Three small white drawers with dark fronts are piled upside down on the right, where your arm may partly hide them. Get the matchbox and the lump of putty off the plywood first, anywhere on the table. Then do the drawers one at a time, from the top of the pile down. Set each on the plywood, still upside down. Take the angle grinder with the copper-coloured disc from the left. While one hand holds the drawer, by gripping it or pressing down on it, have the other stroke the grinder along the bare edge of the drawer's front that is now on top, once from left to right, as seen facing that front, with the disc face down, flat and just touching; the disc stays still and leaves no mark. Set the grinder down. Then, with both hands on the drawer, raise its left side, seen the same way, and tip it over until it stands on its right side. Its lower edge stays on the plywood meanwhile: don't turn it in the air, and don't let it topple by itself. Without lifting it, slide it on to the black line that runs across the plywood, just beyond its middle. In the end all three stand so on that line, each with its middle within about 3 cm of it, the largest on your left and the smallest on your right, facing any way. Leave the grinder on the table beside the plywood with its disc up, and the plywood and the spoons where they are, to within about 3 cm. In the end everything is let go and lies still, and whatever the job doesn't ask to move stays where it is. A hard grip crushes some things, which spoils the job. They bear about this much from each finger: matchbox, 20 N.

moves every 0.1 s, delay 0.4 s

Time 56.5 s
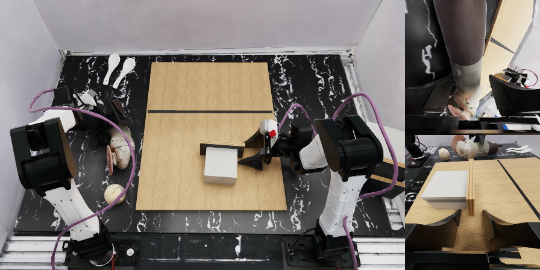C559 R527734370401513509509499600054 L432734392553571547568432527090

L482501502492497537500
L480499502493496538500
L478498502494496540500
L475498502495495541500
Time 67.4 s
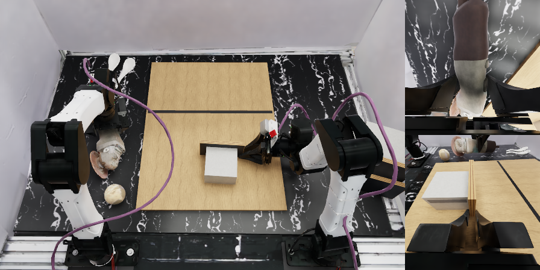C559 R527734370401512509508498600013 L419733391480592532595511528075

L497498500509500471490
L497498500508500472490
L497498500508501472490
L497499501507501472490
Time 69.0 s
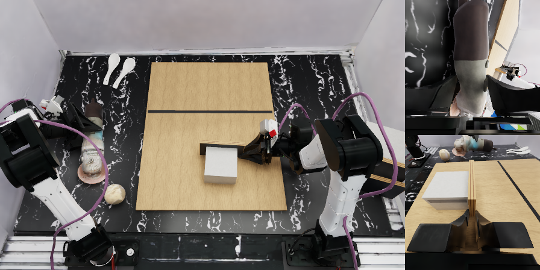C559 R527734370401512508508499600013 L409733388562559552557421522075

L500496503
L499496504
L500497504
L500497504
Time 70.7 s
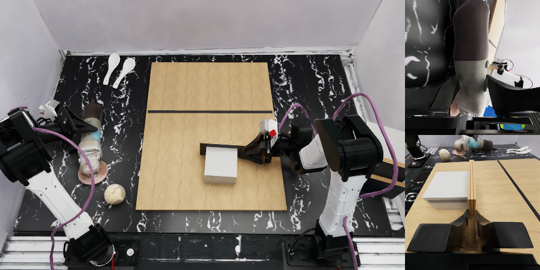C559 R527734370401512508508499600013 L408733388572545553542411519081

L498503501500500504500
L497504499497503511500
L496504498495507517500
L496506498492510524500
L495507497490512528500
L495508495489511530500
L493510494488511531500
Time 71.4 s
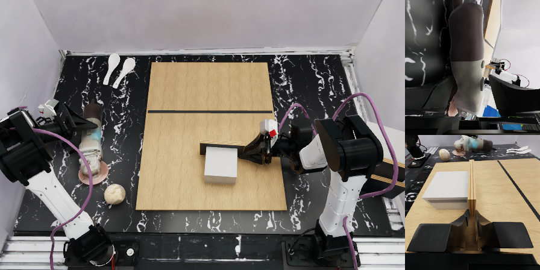C559 R527734370401512508508499600013 L409732389572545553541411518089

L492511494488510532500
L491512493487511534500
L489512493487511535500
L487513492487511536500
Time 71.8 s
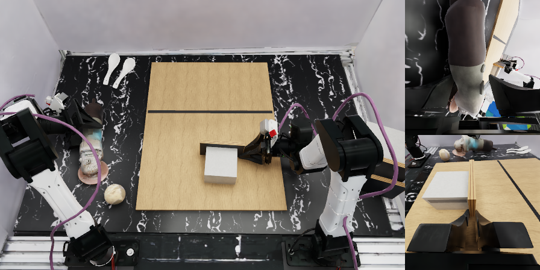C559 R527734370401512508508499600013 L411733389569560541558421520090

L485510492490507529500
L482508492493504522500
L481505493496501516500
L481504493497499513500
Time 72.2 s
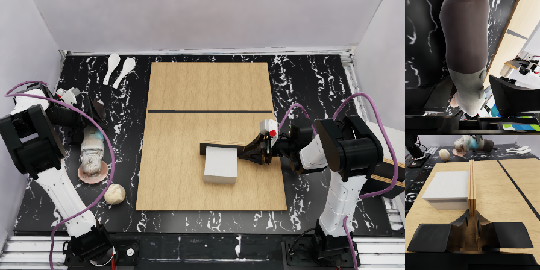C559 R527734370401512508508499600013 L413735389558577526576437519090

L481504493497499513500
L481504493497499513500
L481504493497500513500
L485503494497500511500
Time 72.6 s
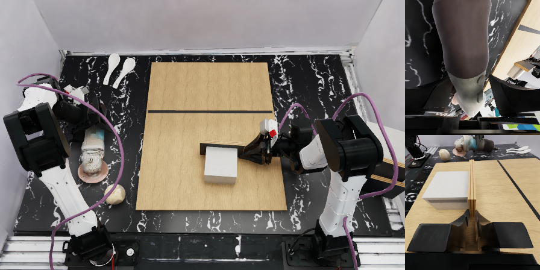C559 R527734370401512508508499600013 L414737389550584520583446517090

L489503494498500508500
L494501495498500504500
L498500495
L502500496
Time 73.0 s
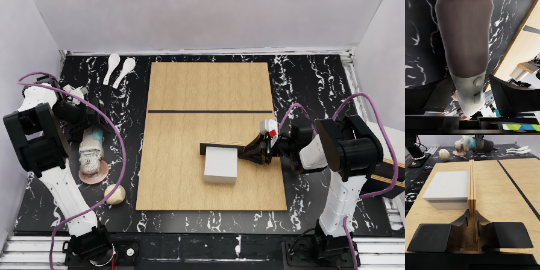C559 R527734370401512508508499600013 L412737389545587519586452517089

L503499496
L504499496
L504499496
L504499497
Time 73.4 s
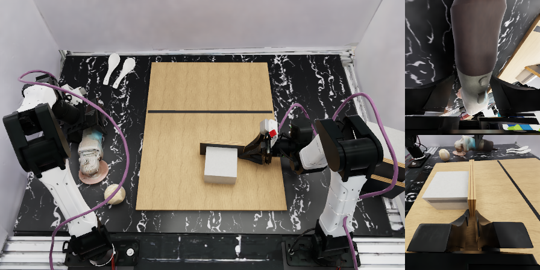C559 R527734370401512508508499600013 L409738388539590518589458517089

L503499497
L503499498
L503499499
L503499499
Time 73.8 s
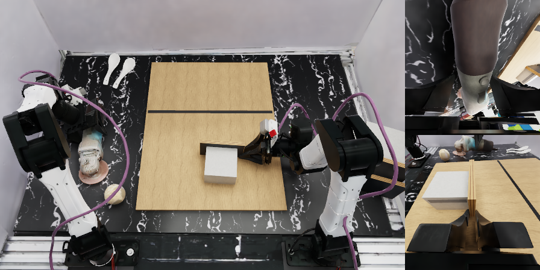C559 R527734370401512508508499600013 L409738388539591518589459517089

L503499499
L503499499
L502499500
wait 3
L499500502
L499500502
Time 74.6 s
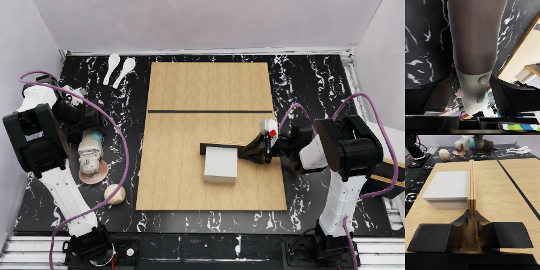C559 R527734370401512508508499600013 L409738387540590517589457518089

L499500502501500501460
L499500502501500501460
L499500501500500501460
L498501500500500501460
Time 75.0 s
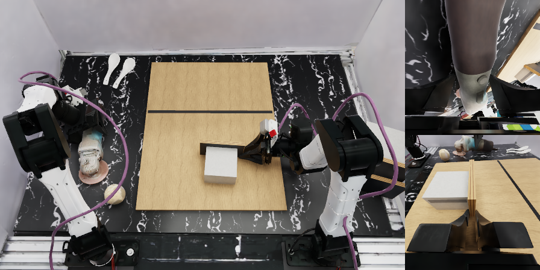C559 R527734370401512508508499600013 L410738387540590517588457518089

L498501500500500501460
L498501500500500501460
L505479501501498501490
L511458501501497501490
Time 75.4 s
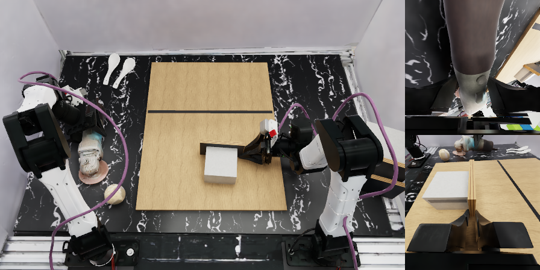C559 R527734370401512508508499600013 L410738387541590517588456518074

L518438502502495502490
L522417503504493502490
L522418503504492500490
L521425502506494497490
L529421502508492496490
L539417501507491496490
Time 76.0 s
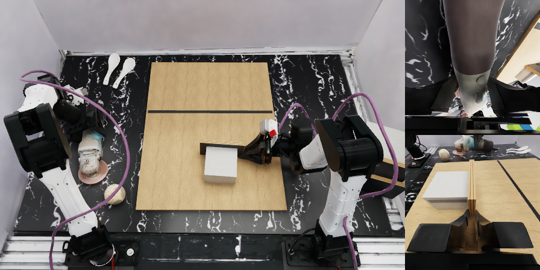C559 R527734370401512509508499600013 L410737387538591516590460518074

L537424501507492496490
L532430503508494495490
L535434503510492495490
L540437503510490495490
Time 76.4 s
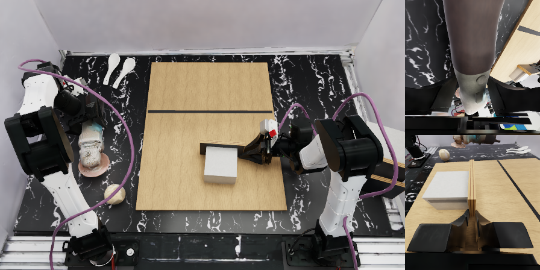C559 R527734370401512509508499600013 L413726388534592518590462522074

L547435505512488496490
L543439505512491495490
L548442506513491495490
L548448506513489495490
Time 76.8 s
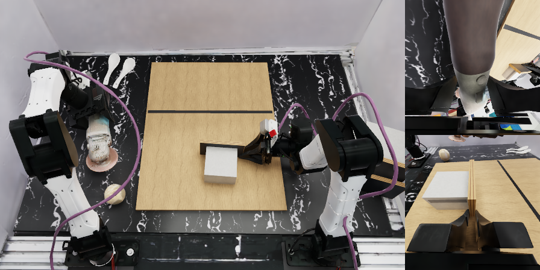C559 R527734370401512509508499600013 L420718389532593518589464526074

L551452507512487495490
L554452509514487495490
L558449512516487494490
L557447515518486494490
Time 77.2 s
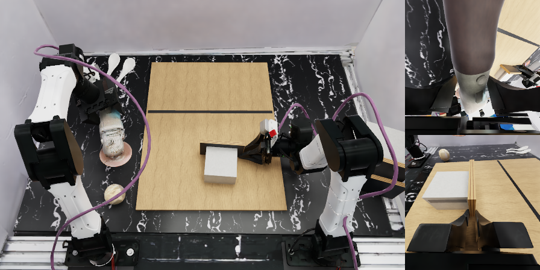C559 R527734370401512509508499600013 L430711389529593523589465530074

L555446516519485494490
L554445518519485494490
L553444519520485494490
L554444521521485493490
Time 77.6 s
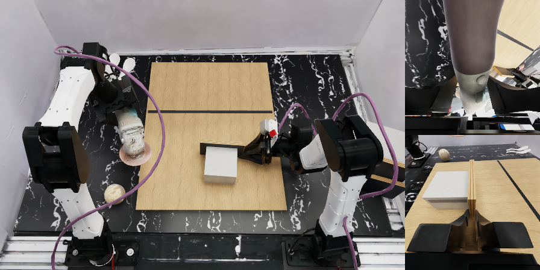C559 R527734370401512509508499600013 L444709388524594524587468537074

L540443523521488492490
L542441528523488491490
L530440530523490490490
L537440533524489491490
